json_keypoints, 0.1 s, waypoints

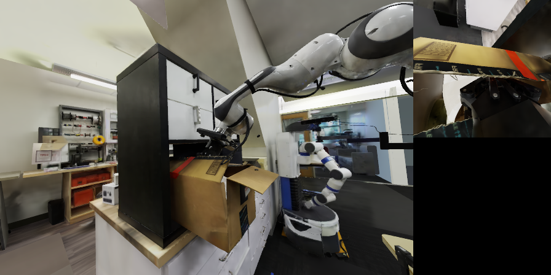R 736 86 243, 31 51 -80, 95 -11 30, 1. Camera 380 524 370, 57 -82 5, -82 -57 -5
{"arm": {"points": [698.8, 24.7, 339.4, 726.2, 87.0, 240.1, 745.8, 84.8, 246.2]}}

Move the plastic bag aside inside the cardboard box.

{"arm": {"points": [672.1, 15.7, 344.0, 698.9, 78.8, 245.0, 717.9, 76.9, 250.9]}}
